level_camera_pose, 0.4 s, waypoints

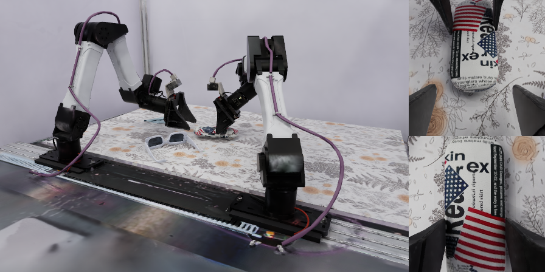R 54 347 1077, -74 67 11, 22 9 97, 61. L -51 333 1100, 96 18 -22, -23 1 -97, 80. Camera 383, 0 33 94, 100 0 0
R513587519426567511522509597061 L487583525596518478477501403080

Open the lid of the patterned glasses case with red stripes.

R514587519425565510522510597021 L487584525596520479479500402080
